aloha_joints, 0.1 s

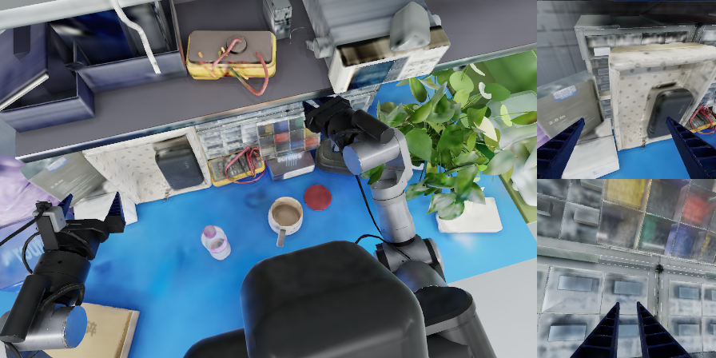R joints -33 -21 -7 -104 -26 63 79, 602 -223 252, 84 18 -52, -28 95 -12, 23. L joints 10 41 29 -135 58 49 91, 438 331 316, 93 -23 -27, -23 -97 3, 103. Camera 88 27 1021, 38 -10 -92, -26 -97 0
[0.171, 0.709, 0.510, -2.348, 1.020, 0.849, 1.592, 1.00, -0.570, -0.365, -0.124, -1.810, -0.456, 1.096, 1.377, 0.22]

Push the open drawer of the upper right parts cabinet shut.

[0.171, 0.709, 0.510, -2.348, 1.020, 0.849, 1.592, 1.00, -0.576, -0.381, -0.112, -1.798, -0.462, 1.085, 1.389, 0.22]
